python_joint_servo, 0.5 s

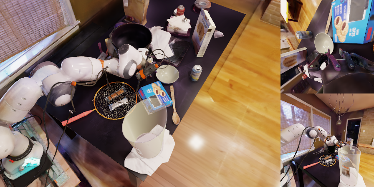R joints -9 56 2 -71 -28 157 -50, 865 -125 126, 49 -23 -84, -76 35 -54, 44. Camera 236 -654 1174, 37 38 -85, 72 -69 0
arm.servo_j([-0.164, 0.976, 0.037, -1.245, -0.492, 2.746, -0.880])
arm.gripper.move(0.044)

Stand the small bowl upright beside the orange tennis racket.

arm.servo_j([-0.166, 1.220, 0.061, -0.933, -0.475, 2.678, -0.924])
arm.gripper.move(0.045)
